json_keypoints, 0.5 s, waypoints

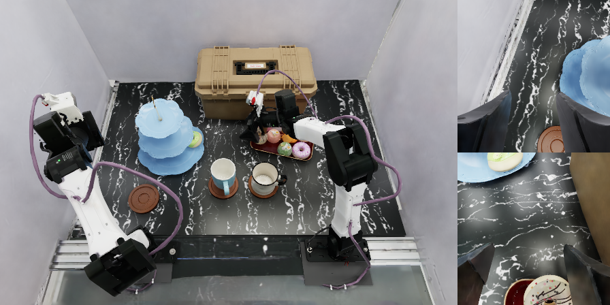R 427 -22 101, 25 89 -37, 96 -28 -2, 76. L 277 443 286, 84 27 -48, 31 -95 1, 49. Camera -184 20 947, 51 2 -86, -1 -100 -3
{"right": {"points": [396.3, -129.5, 145.8, 380.5, -9.1, 101.6, 472.6, -35.7, 100.1]}, "left": {"points": [176.4, 411.2, 343.1, 287.4, 410.2, 286.0, 266.3, 476.0, 285.6]}}

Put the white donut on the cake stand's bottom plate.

{"right": {"points": [395.4, -167.7, 149.3, 375.4, -50.3, 98.9, 468.4, -75.0, 96.4]}, "left": {"points": [176.4, 411.1, 343.0, 287.6, 409.6, 286.1, 266.2, 476.4, 285.6]}}
